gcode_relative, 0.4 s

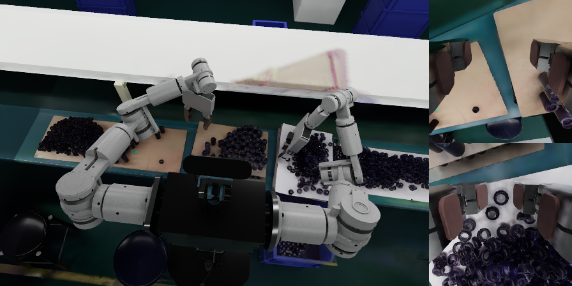R 458 -337 103, 1 14 -99, 94 -34 -3, 49. L 572 141 137, 4 6 -100, -37 -92 -8, 100. Camera -184 -2 1309, 48 3 -88, 10 -99 2

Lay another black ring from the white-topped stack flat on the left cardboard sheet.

T1 G91 G1 X0.4 Y-3.4 Z-4.3 A0.2 B0.3 C0.1 S49.7
T2 G91 G1 X-0.7 Y116.7 Z-15.5 A-2.6 B1.6 C-2.6 S101.7
